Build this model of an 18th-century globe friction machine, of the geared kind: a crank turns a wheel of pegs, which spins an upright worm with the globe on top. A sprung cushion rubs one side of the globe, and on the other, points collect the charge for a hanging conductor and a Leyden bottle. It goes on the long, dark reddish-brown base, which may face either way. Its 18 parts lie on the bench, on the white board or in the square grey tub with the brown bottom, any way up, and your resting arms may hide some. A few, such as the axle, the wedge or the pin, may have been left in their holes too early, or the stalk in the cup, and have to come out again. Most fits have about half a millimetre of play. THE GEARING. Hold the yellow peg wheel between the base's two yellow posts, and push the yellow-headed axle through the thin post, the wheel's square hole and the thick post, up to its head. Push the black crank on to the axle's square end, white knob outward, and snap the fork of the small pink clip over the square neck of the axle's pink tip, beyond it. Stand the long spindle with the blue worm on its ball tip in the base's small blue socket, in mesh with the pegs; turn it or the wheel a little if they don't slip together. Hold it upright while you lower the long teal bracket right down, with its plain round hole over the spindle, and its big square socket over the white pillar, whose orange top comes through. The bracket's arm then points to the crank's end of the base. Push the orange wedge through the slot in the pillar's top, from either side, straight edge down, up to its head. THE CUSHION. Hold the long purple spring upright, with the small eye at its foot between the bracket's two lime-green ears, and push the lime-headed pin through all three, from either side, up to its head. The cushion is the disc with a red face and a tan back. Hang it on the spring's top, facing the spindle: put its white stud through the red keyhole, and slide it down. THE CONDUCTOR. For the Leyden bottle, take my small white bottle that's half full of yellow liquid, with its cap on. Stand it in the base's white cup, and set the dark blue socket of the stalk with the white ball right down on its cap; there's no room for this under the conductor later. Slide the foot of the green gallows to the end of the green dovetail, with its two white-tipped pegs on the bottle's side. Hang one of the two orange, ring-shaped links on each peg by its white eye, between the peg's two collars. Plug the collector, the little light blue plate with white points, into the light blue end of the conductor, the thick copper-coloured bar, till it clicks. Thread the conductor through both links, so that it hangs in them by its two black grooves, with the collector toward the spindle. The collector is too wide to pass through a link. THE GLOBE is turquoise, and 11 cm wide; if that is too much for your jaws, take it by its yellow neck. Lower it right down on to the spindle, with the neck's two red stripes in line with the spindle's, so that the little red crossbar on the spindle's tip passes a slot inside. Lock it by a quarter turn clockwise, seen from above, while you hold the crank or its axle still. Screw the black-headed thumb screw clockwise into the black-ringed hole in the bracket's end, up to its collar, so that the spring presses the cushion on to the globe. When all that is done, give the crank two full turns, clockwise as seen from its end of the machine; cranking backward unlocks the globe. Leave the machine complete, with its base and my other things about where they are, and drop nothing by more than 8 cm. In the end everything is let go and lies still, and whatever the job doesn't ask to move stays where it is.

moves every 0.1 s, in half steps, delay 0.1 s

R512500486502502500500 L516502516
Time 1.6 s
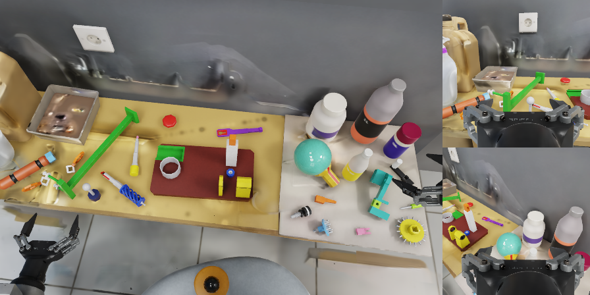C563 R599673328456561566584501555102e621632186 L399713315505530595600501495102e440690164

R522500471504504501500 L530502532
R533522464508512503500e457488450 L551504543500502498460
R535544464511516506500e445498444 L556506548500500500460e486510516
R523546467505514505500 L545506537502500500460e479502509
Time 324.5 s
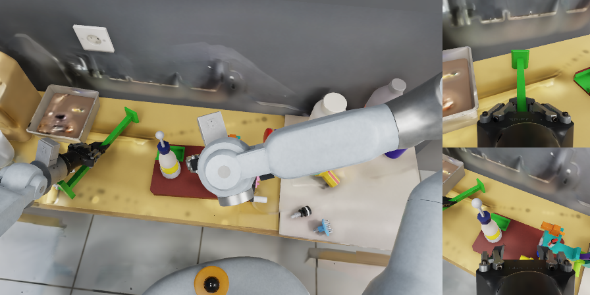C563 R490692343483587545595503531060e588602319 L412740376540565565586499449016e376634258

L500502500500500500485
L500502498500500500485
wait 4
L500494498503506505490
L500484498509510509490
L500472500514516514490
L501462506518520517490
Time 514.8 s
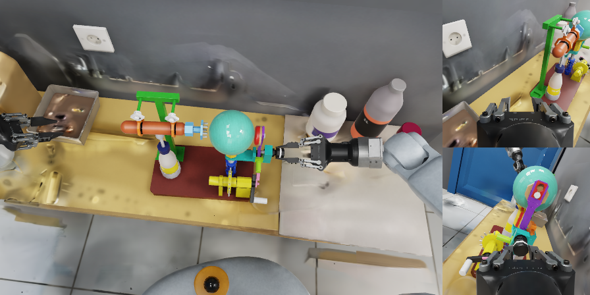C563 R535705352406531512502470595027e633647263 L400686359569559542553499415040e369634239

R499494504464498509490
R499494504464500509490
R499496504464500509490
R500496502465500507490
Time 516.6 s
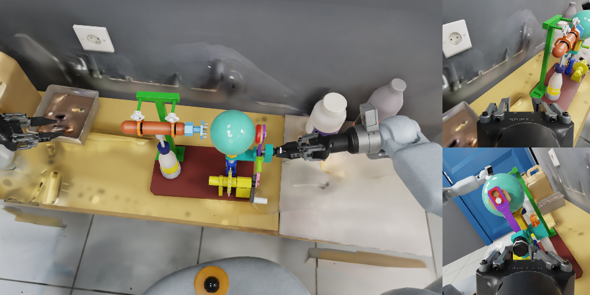C563 R535704351402519489501554584028e624659275 L400686359569559542553499415040e369634239

R500498500467500504490
R500498500479500503490
hold
hold
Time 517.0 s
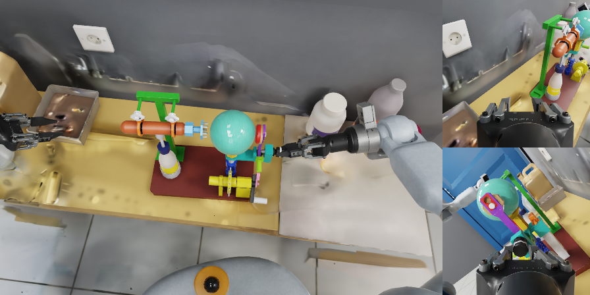C563 R535704351402515487500568573028e622660277 L400686359569559542553499415040e369634239

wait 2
R500498500500500500514
R500498500500500500513
R500498500500500500511
hold
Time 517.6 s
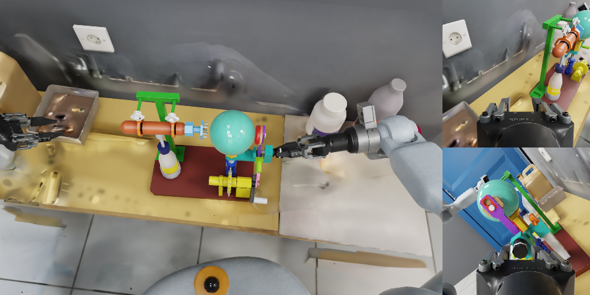C563 R535704351402514487500568573038e622660277 L400686359569559542553499415040e369634239

hold
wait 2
R510500499500502502500
R520498501501504504500
R536498503501506506500
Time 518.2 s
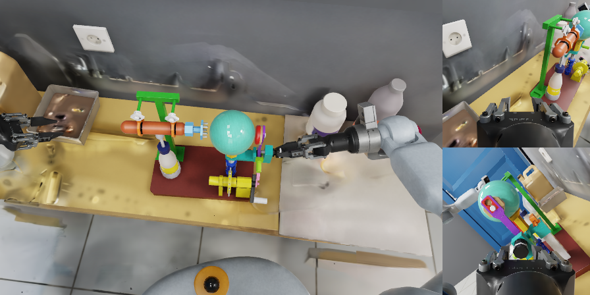C563 R536703351402513487500568573040e623660276 L400686359569559542553499415040e369634239

R548496507499508508500
R544506502503506496500
R535518495506504485500e524464487
R504534482510506487500e525470477
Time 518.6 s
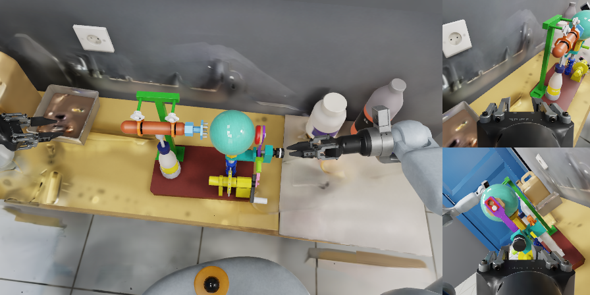C563 R543703352401513492503566575040e625658274 L400686359569559542553499415040e369634239

R478554471511510491500
R474546468506506497500
R484546472508502497494
R487558480517502494494
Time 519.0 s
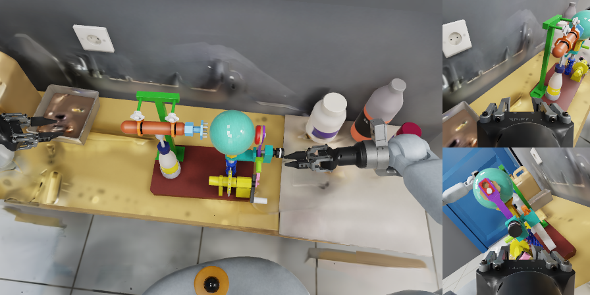C563 R541712348402519499511559580039e628655269 L400686359569559542553499415040e369634239

R483564477515502492500
R493556463515498494500
R505552448519494495500
R511548451517494492500
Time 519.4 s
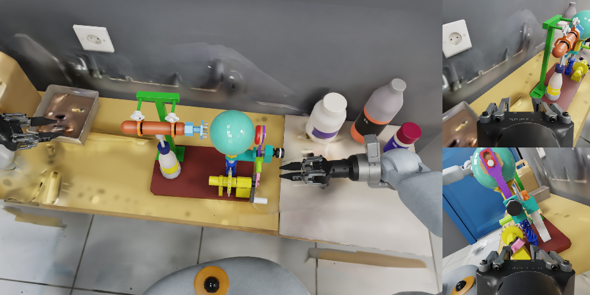C563 R539723343403524502513547587034e629656266 L400686359569559542553499415040e369634239

R502536454513494494500
R494526457511494495500
R490522458510494497500
R493518467508494497500
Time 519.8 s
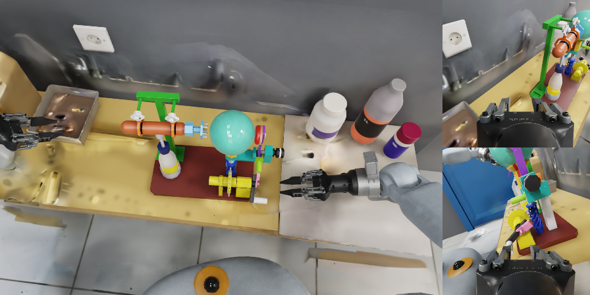C563 R540729335404528501511536593034e630655263 L400686359569559542553499415040e369634239

R495514477504496499500
R492510485504496499500
R488510488
R485506490504496501500
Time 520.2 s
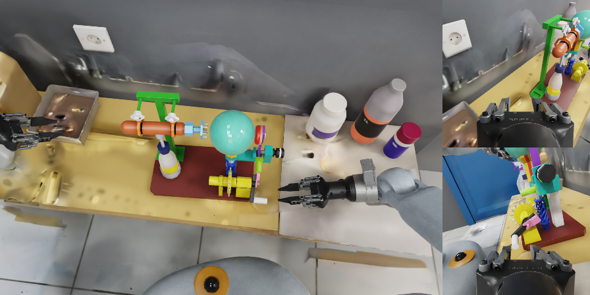C563 R538732332404529499509532594034e631655262 L400686359569559542553499415040e369634239

R487506492
R489506494502498498500
R491504495504498499500
R491502493
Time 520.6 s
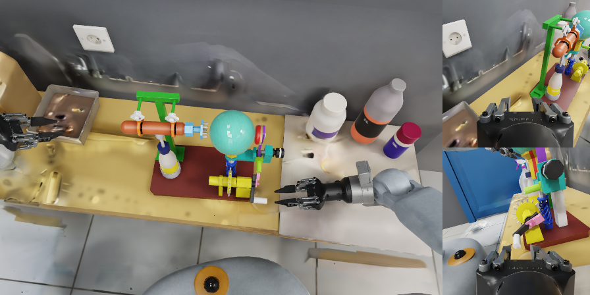C563 R536733330405530498508529595034e630656262 L400686359569559542553499415040e369634239

R493506495502498500500
R495506493
R496502497
hold
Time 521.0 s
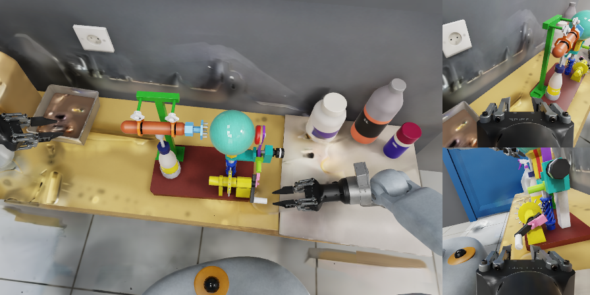C563 R535733330405530498506528596034e630656263 L400686359569559542553499415040e369634239

hold
R486506498
R474512496
R467510493
R470508496
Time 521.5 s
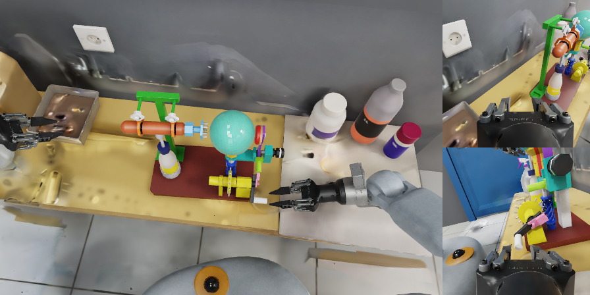C563 R532735330405530498507528596034e629657263 L400686359569559542553499415040e369634239

R476506497
R486504498
R488502496
R488504498
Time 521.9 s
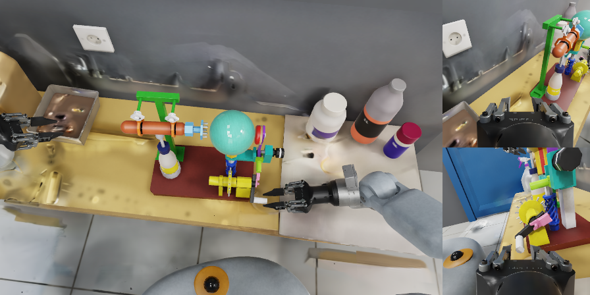C563 R528736329405530498507528596034e628659263 L400686359569559542553499415040e369634239

R486504498
R488504498
R488504498
R488504496
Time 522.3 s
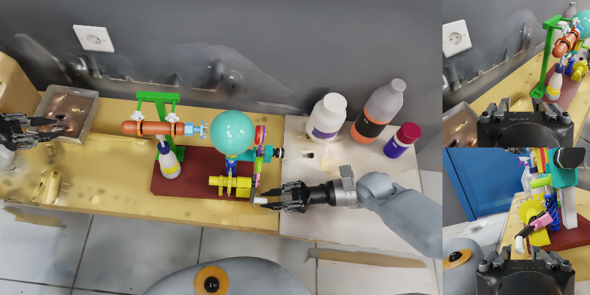C563 R526736329405530498507528596034e628660263 L400686359569559542553499415040e369634239

R490502497
R494500497500500500466
R496500499500500500466
R498502498500500500479
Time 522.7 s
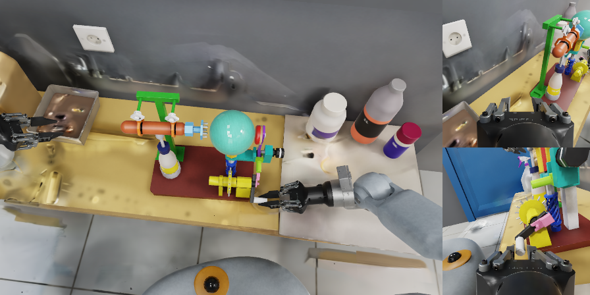C563 R525737329405530498507528596019e627661263 L400686359569559542553499415040e369634239

R500502498500500498485
R500502498500500500485
R500500498498498500485
hold
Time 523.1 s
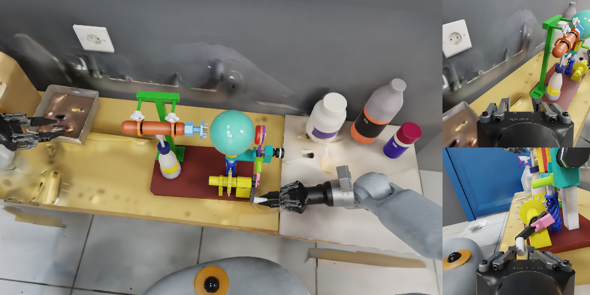C563 R525737329405530498507528596017e627661263 L400686359569559542553499415040e369634239

hold
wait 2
R502498498
R506494497
R507488493
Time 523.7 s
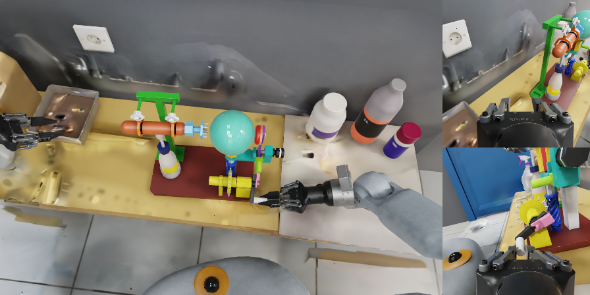C563 R525736329405530497506528596017e627660264 L400686359569559542553499415040e369634239

R505486493
R503482492
R503476490
R503470492
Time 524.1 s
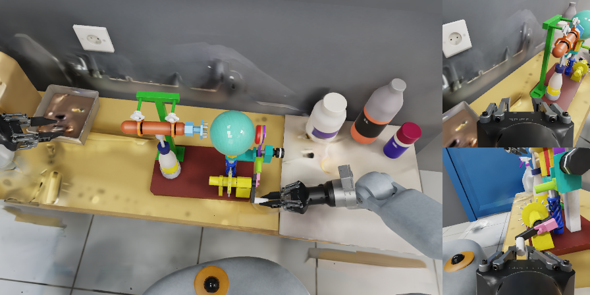C563 R525734328405530498507528596017e629658263 L400686359569559542553499415040e369634239

R503466494
R502464498
R502462502
R501464510
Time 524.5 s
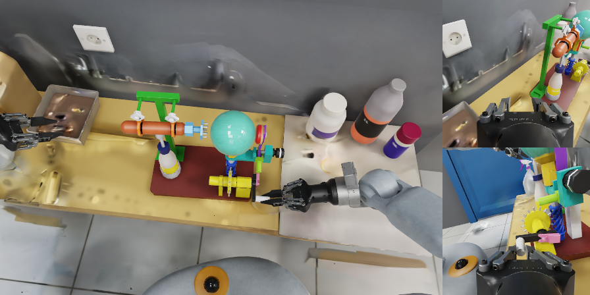C563 R526728327405531498507528596016e631653262 L400686359569559542553499415040e369634239

R502464514
R503464521
R502464527
R504468533
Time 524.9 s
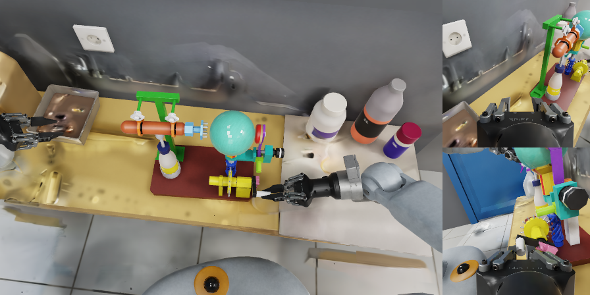C563 R526723329405531497506529595016e632652263 L400686359569559542553499415040e369634239

R503470539e494512503
R504474545e491520505
R503480549504504503490
R505486553504506503490
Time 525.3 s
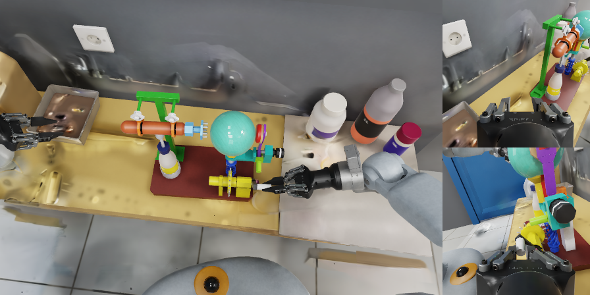C563 R526720334405531495504530595016e630654264 L400686359569559542553499415040e369634239

R504494555504506501490
R507502553
R508510547
R507518539
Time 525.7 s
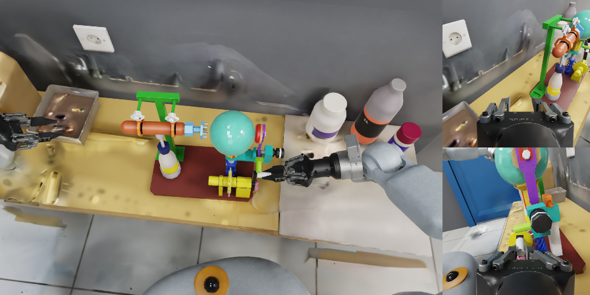C563 R526719342405530497505528596016e628658267 L400686359569559542553499415040e369634239

R507522535
R506528531
R506532527
R505536521
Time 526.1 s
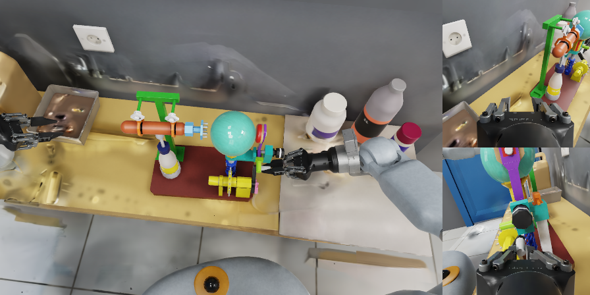C563 R527723348404529497506528596016e624662270 L400686359569559542553499415040e369634239

R506536515
R505538509
R503538505
R504540499
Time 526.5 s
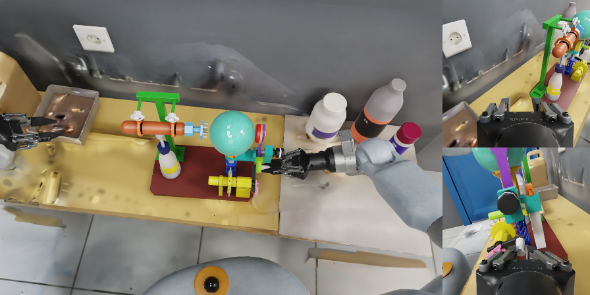C563 R527730350404530498506527596016e620667273 L400686359569559542553499415040e369634239

R503540492
R504538486
R502540482
R504538474
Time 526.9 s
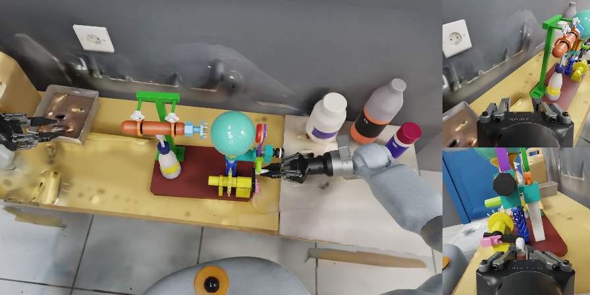C563 R527734350404529498507527596016e618669273 L400686359569559542553499415040e369634239

R502536470
R501530466
R501526462
R502518460
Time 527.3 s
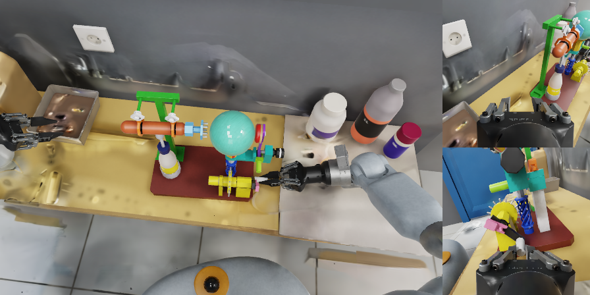C563 R527740345405530499507527596016e619670271 L400686359569559542553499415040e369634239

R502514458
R500508458
R500504458
R500496458
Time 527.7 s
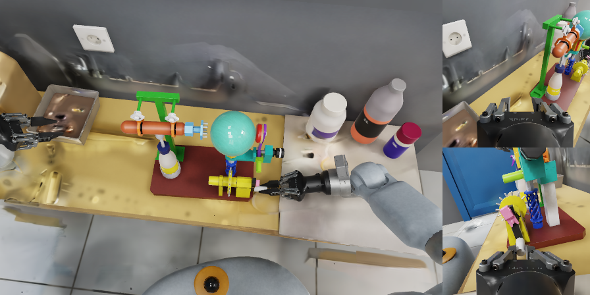C563 R526741339405530499508527596016e621669267 L400686359569559542553499415040e369634239

R500492458
R501486462
R501482466
R502478470
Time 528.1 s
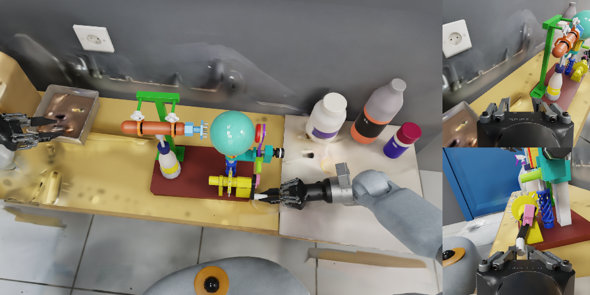C563 R526739332405530499507528596016e625665263 L400686359569559542553499415040e369634239

R502474472
R501476480
R502478486
R501482490
